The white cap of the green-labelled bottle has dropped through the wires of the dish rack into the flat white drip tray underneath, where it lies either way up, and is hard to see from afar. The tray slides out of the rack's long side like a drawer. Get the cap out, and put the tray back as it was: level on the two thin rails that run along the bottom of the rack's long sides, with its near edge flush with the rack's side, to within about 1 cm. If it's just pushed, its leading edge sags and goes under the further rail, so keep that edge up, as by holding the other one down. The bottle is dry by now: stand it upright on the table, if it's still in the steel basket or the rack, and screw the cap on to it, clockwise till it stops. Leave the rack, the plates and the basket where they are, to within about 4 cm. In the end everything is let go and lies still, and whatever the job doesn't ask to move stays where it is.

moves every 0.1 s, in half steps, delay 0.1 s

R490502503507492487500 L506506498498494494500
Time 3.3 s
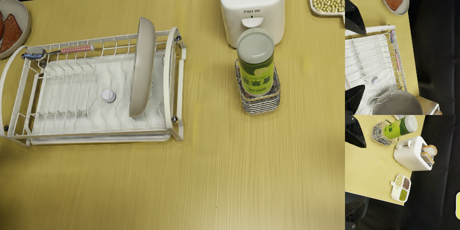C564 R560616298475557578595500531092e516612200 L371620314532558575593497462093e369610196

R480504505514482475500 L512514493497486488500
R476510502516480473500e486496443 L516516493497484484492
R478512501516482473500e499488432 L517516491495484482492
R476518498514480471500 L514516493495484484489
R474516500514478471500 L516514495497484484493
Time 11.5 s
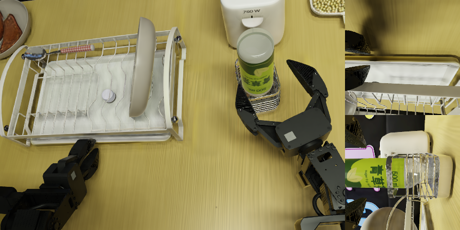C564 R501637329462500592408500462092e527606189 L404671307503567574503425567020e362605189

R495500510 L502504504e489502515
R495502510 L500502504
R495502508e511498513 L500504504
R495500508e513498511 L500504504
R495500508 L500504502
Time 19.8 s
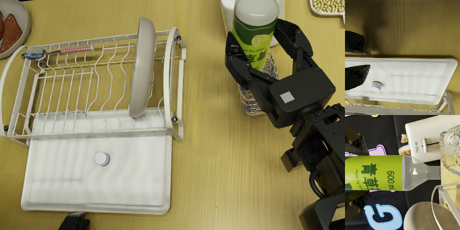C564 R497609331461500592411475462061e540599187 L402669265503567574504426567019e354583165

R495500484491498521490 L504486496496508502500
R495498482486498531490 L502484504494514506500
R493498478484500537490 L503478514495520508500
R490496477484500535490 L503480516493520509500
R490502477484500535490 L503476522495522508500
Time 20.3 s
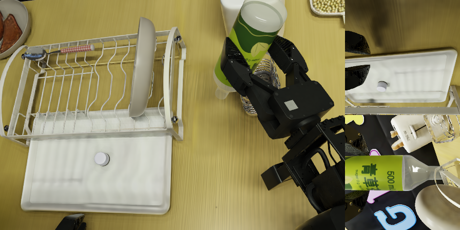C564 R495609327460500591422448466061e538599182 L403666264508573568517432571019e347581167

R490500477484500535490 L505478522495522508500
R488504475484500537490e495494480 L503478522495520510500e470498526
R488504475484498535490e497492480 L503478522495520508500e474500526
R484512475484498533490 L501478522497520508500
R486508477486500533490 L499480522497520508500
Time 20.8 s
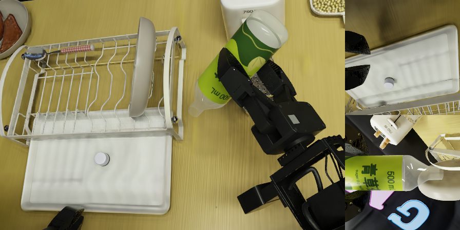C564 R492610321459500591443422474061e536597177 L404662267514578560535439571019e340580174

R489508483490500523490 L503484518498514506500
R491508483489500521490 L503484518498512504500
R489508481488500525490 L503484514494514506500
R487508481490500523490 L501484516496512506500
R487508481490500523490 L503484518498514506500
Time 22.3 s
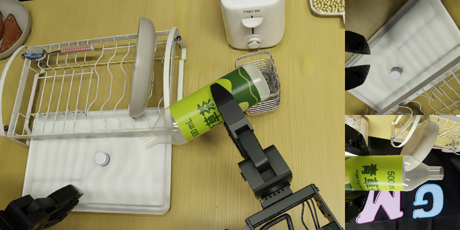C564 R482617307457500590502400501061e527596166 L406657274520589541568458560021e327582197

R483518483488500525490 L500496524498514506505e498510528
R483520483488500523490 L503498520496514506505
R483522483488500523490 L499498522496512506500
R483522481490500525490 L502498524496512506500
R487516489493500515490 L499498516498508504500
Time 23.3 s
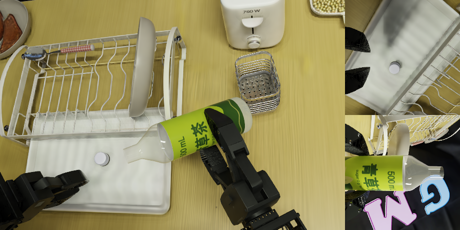C564 R476625300456500590537409518061e523595164 L406657281518594530582469548028e326585211

R485518487491500521490 L505502514496512504506
R481522483488500525490 L503500520496514506505
R489516489493500515490 L501498516498508504500
R485516489493498515490e504500502 L503498516498508502500
R485518489489500521490 L505500512494512504500e501500540
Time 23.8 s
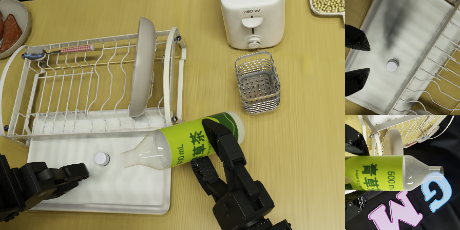C564 R473628297456500590551417525061e522596163 L407657283517595525587474541034e327587217

R481522485488498523490 L503500520494512506500e501500548
R487514491493500515490 L501500516498508504500
R489516493493500515490 L501500514498510504507
R487520491489500521490 L503502512496512504507
R483526489488498523490 L503500520496512506505
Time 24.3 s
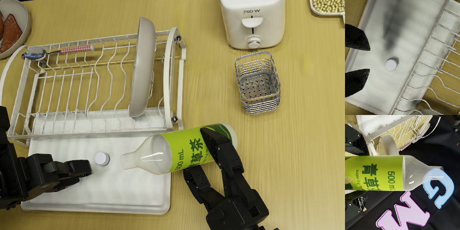C564 R470633294455500590563430532061e522596164 L407658286514597520592480533039e327587226

R483526489488498523490 L505500520494514506505e507498548
R485526491488500525490 L507498522494514504500e506494552
R485526491488500523490 L501500520496514506500
R485528493488500523490 L501500518496514506500
R485526493488500525490e503510516 L505500518494514506500
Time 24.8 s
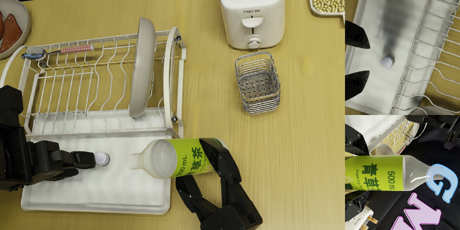C564 R467639292455501589576448539061e521598166 L407658289511599513597487522043e330587235

R485528493488498523490e505510516 L505500520494512504500e509490547
R485526493489498521490 L507500520496512504506e505484550
R488524495489500519490 L499500518496512506506
R488522495489500519490 L501500514496512506505
R490518495491498517490 L505500514496510504500
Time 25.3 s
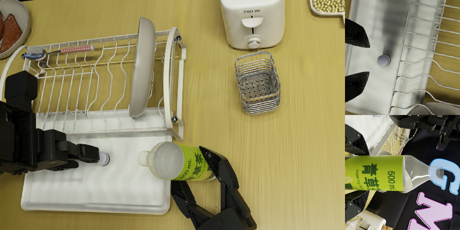C564 R465645290454501589584468543061e520600168 L407658293506600507599493512048e332586245

R490518497493498515490 L507500512496508502500e504482536
R490516497493500513490 L505500512498508502500e499474538
R490514497493500513490 L499500512498508504500
R490512497495500512490e505504512 L501500510498506502500
R492510499495500510490e507506514 L505498510498506502500
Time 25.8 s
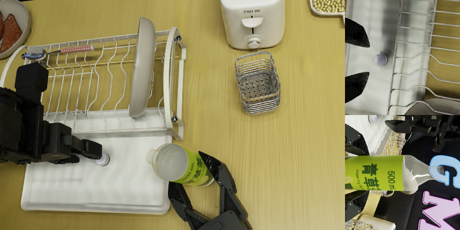C564 R463649289454501589587480545061e519601170 L408659295504600504600495506048e334583251

R492510497495498508490 L505498508498506502500e502480528
R494508496496498506490 L504500506e498474528
R496508496496500506490 L496500506498504502507
R494508498496500506490 L498500506498504502507
R492508499497500508490 L503500508498504502505
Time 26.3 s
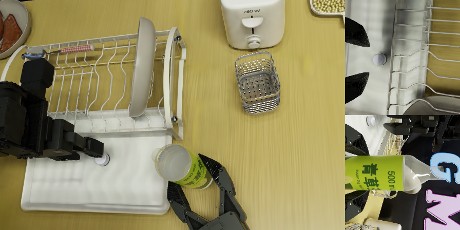C564 R462651289454502589588487546061e520602172 L408659296503600502600497502053e334580256

R494508498497500508490 L504500506e504480524
R494508498497500508490 L504500506498504502500e502474526
R494508498497500508490 L497498508500506504500
R492508499496498506490e505504512 L500500506
R492508499496498506490e507504512 L504500506498504500500
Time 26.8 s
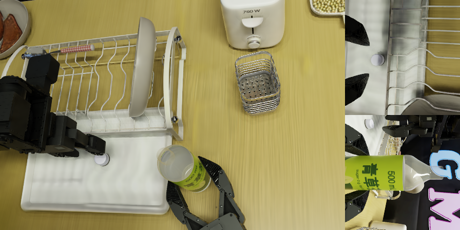C564 R461653288453501589588495547061e519603173 L408659297501600501600499498054e335577260

R494508498496500506490 L502500506498504502500e505482522
R494508496497500508490 L503498508498504502500e504476526
R494504498 L500498506
R496502500 L498500504
hold
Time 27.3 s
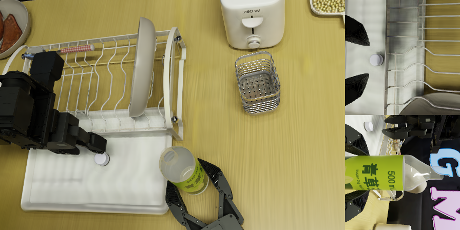C564 R461654288453501588588500547061e519603174 L409659298499600500600501496054e336575263

hold
hold
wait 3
R500504500 L500510500504500500493
R500508500 L500520498506500500493
R500508500 L499524492506500500494
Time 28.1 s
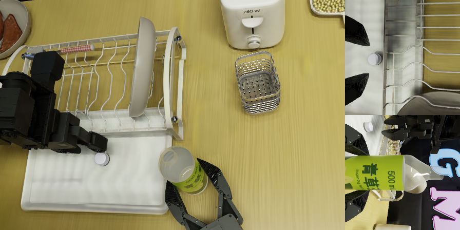C564 R461655288453501588588500547061e519604175 L409660298500600502600500496050e336575263

R500508500 L497524492506500500500
R500506500 L498522494e494492498
R500504500 L496514494e496488504
R498504500 L494510500502500502500
R498506500 L496512502
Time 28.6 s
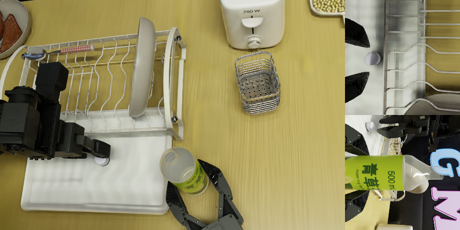C564 R461656288453501588588500547061e518604176 L409665297500600505600500496048e336575262

R500508500e509504511 L500514500
R500506500e511502513 L500514498502500500500
R500506500 L500514498
R500504498 L500512496
R502506500 L498512498
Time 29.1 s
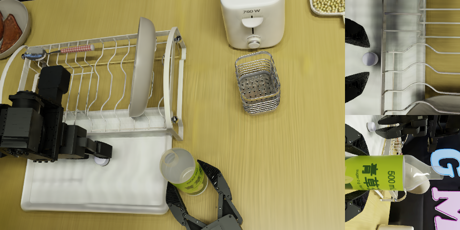C564 R460658288453501588588500547061e519605177 L409667298501600506600500495048e336575262

L500508500e500492506
L500508500e501490508
R500502500 L500506502
L498508500
R500504500 L500508502
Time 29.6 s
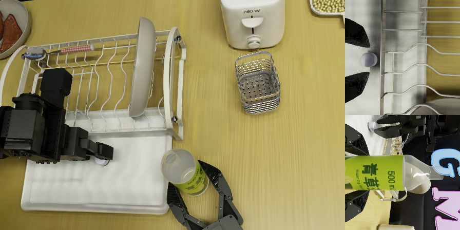C564 R460658288453501588588500547061e519605178 L409669297501600506600500495048e336575263

L500510502
R500504500 L502510500
R500504500e509502509 L500512498
R500506500e509502511 L500512498
R500506498 L500510498
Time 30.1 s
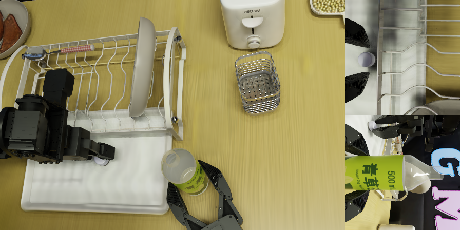C564 R460658288453500588588500547061e519606179 L409671298501600507600500496048e337575263

R502506498 L502506498500500500460
R502506498 L502502500500500500460
R502506498 L500502500500500500461
R502506498 L500502500500500500471
R502504498 L500502500500500500471
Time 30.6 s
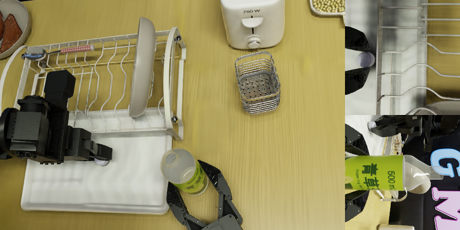C564 R460658288453500588588500547061e520606179 L409672298501600506600500496030e336575263

R502504498 L500502500500500500471
R502504498
R502504498
R502504500
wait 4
L500468496
L499434492
L509410491
L519406491502502500490
L537402483498506498490
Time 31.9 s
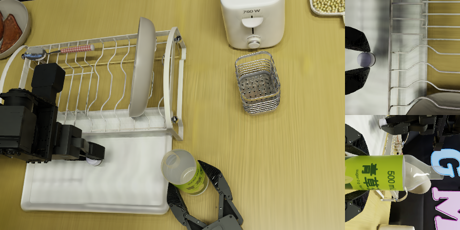C564 R460659288453500588588500547061e520606179 L410658294500600505600500495030e335571264

L547400483498508498490
L557402482500508498490
L563404482498508498490e531468548
L571408483498506500490e543442567
L573414489500506502490
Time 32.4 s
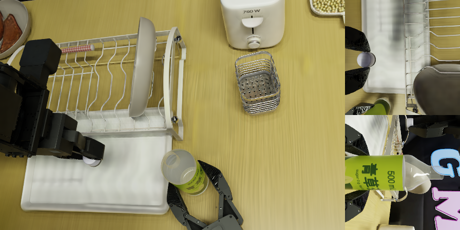C564 R460659288453500588588500547061e520606179 L424634289501600501600499491030e341565272

L577422487500508500490
L579426489500508500490
L575442489e572438553
L570456493e569450541
L550472495
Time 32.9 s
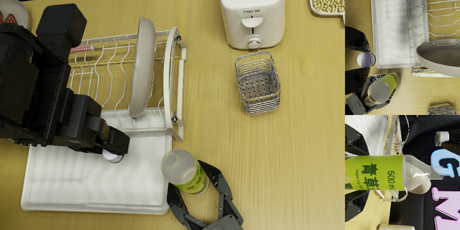C564 R460659288453500588588500547061e520606179 L443619286501600500599499487030e356551286

L552482494
L554490494e558474520
L554490494e555468518
L526494500
L522498499
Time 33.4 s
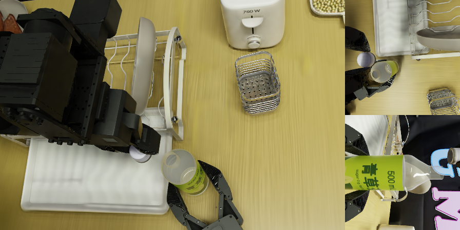C564 R460659288453500588588500547061e520606179 L454616284501600500599499486030e369546291

L524500496
L526498496e528484506
L520498497e524482504
L516498501
L512500499
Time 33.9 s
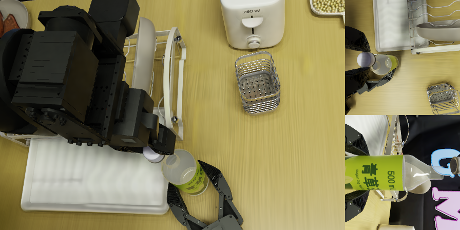C564 R460659288453500588588500547061e520606179 L460616284500600500599500486030e374544292

L512498499
L510498497
L512498497
L512498499
L508498499
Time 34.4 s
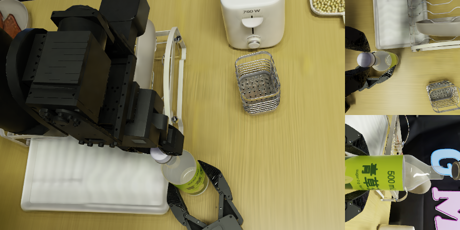C564 R460659288453500588588500547061e520606179 L462616283500600500599500486030e377544293

hold
hold
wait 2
L498510498498502500490
L498524498
L498530498
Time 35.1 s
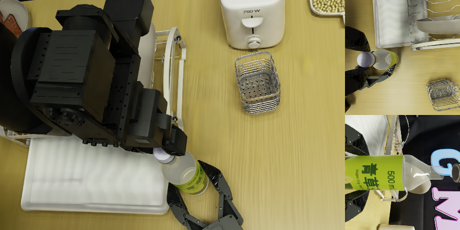C564 R460659288453500588588500547061e520606179 L463618283501600500599499486030e378544293

L498528498
L498522500
L498520498
L500518500
L498518500
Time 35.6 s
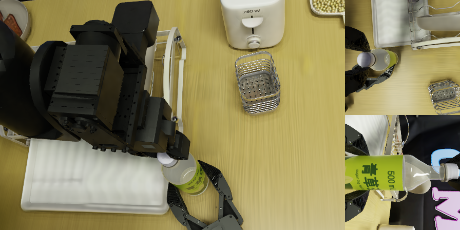C564 R460659288453500588588500547061e520606179 L463623283501600499599499486030e378546292

L498512500
L498510500
L498512500
L498512500
L498508500500524502490
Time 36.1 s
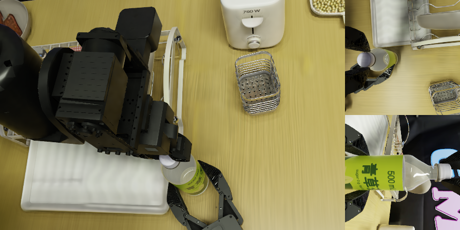C564 R460659288453500588588500547061e520606179 L463625283501600499599499486030e378547292

L498506500500548502490
L498504502500556500490
L498504502500556500490
L498504502502558500490
L498504502502558502490e534468504
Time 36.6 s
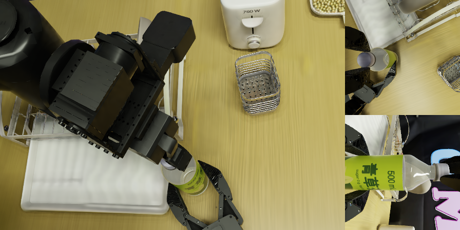C564 R460659288453500588588500547061e520606179 L463625283501600500581499441030e382544293

L498502502500556502490e538466501
L496502504500558502490
L496502504502558500490
L496502504502558500490
L498502504502556502490
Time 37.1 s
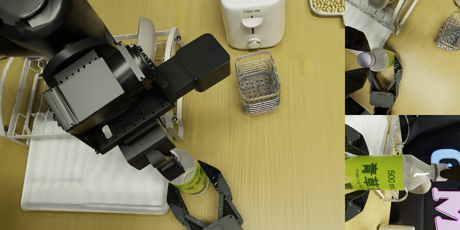C564 R460659288453500588588500547061e520606179 L463626283501600499541499409030e391541293

L498504502502554502490
L498504502502550502490
L498504502500548502490
L498504502500546500490
L498504502500544500490e512454499
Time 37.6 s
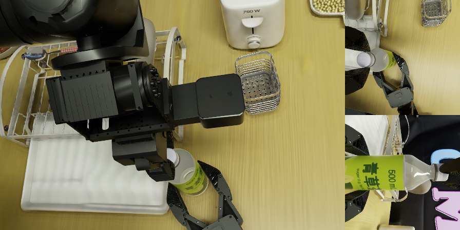C564 R460659288453500588588500547061e520606179 L463627283500600499498499400030e399543292

L496498502502544500490e504438500
L496496504504546502490
L496496504504546502490
L496498504504544500490
L496498502502540500490e484426497
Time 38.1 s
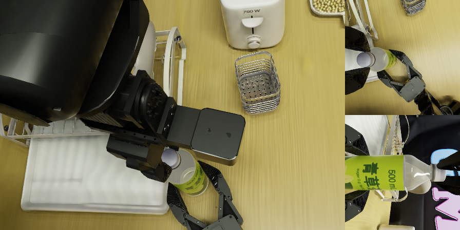C564 R460659288453500588588500547061e520606179 L463626283500600499462499408030e399534291

L494500504502540500490e487416493
L491500509504542502490
L491500509504544502490
L493500509502542500490
L493500509502542500490e476482500
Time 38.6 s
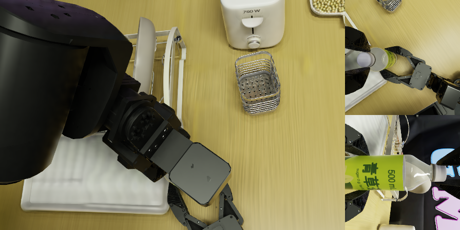C564 R460659288453500588588500547061e520606179 L464627282500600499430499428030e397522290

L493500509502524502490e482498501
L492500505
L494500504
L494500504
L494500504
L494500504
L496500504
L496500504
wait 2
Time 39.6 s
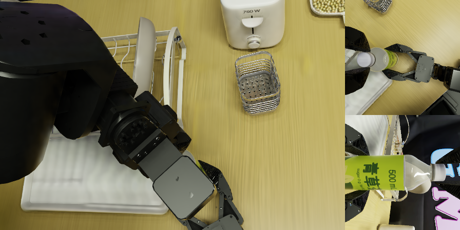C564 R460659288453500588588500547061e520606179 L463626283500600500423500436030e394519290

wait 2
L500500500500524500490
L500500500500548500490
L498500502502558498490e472490500
L498500502502558498490e468506504
L500500500500556500490
L500500496498558500490
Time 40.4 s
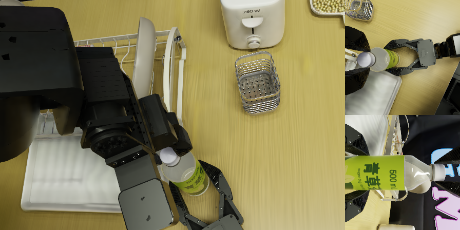C564 R461659288453500588588500547061e520606179 L462626283500600501402500479030e389518290

L500500496498558500490e480516505
L500500498500558500490e479528509
L502500494498558500490
L503500490496560500490
L501500492498560500490e498528506
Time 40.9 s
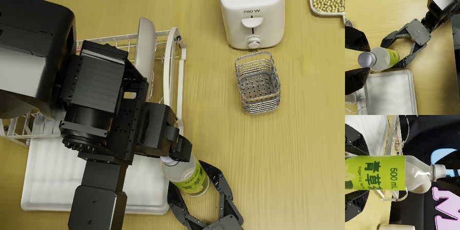C564 R461659288453500588588500547061e520606179 L462626284500600501405500530030e387521291

L504500494498558500490e501536508
L504500494496558498490
L504500494498560500490
L503500492500536500490
L501500492500512500490e502518504
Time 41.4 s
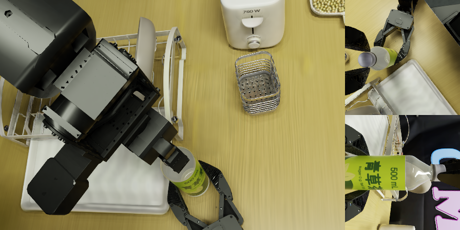C564 R460659288453501588588500547061e520606179 L462626284500600501427500569030e388525292

L501500492e496518504
L501500492
L501500492
L501500492
L501500492
L501500492
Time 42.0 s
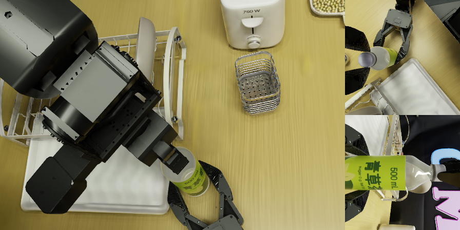C564 R461659288453501588588500547061e520606179 L462626284500600501428500569030e388527292

L502500494
L502500494
L502500496
hold
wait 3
R498500500502500500532 L500500498498500500524
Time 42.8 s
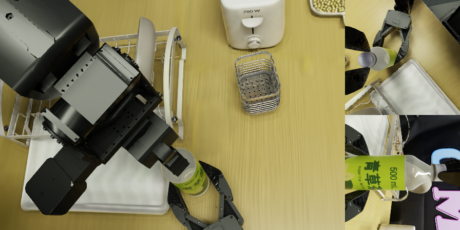C564 R461659288453501588588500547061e520606179 L463626283500600501428500570030e388527292

R498500500502500500532 L500500500498500500524
R498498502500500500529 L500500506502500500521
R496482504504500502515 L501500508502498500509
R498488502504500502505 L498500504
R500494500
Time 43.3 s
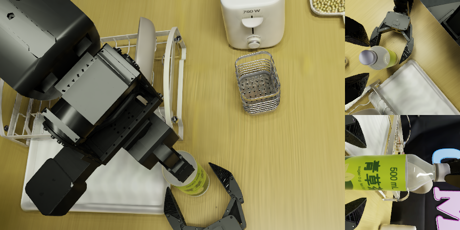C564 R461660287453501588588500547093e520606179 L463626283500600500429501570052e388527292

R498496502
R498496502
R502498494 L498488502500492500500
R505498486 L500476502500486500500
R509500481 L500468500500484500500
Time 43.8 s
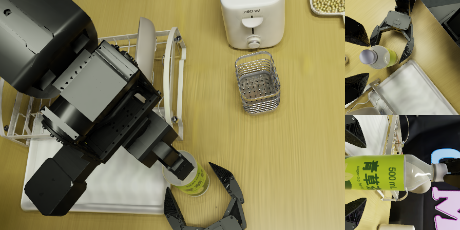C564 R461659287453500588588500547093e520606179 L462624283500600500425500566052e387526292

R511498481 L502468500500486500500e480506501
R511498483 L502468500502486500500e478512501
R511498481 L494480496498484498500
R511498483 L480488495498486498500
R511496483 L470494500500486500500
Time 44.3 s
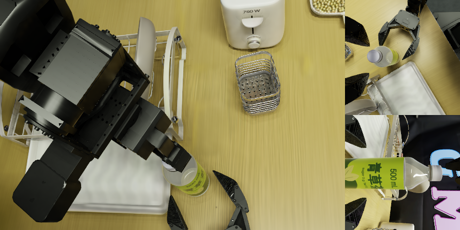C564 R463658282453500588588500547093e521604176 L461618284500600500416500555052e381526292

R511496483 L468494500500488500500
R511496483 L470494500500488500500e460508497
R511496483 L470492502500486500500e460510497
R507498489 L484496497498492498500
R507498487 L482498497498494500500
